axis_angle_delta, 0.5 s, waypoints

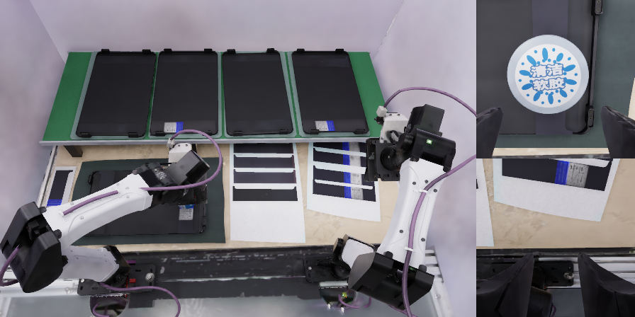R 178 -370 224, 42 -1 -91, -3 -100 0, 40. L 199 124 100, 50 -2 -86, -2 -100 2, 89. Camera -180 19 963, 49 -6 -87, -6 -100 3

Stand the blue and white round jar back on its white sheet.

right position: 0.0 -0.1 0.0; rotation: -0.29 0.27 0.92 0.6; gripper: 4.0
left position: 2.6 -0.1 -3.9; rotation: 0.33 0.55 -0.76 1.2; gripper: 9.0
